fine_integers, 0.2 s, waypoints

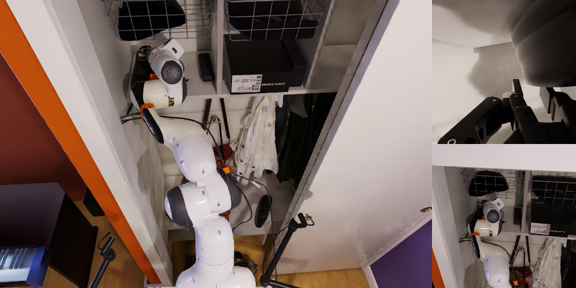R 798 229 1065, 88 33 -33, -27 94 21, 27. Camera -241 8 1720, 64 -2 -77, -3 -100 0
79752,22868,106463,-1257,19241,3911,2707

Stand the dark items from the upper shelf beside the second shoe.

80823,23843,104601,-1721,20153,3314,2670
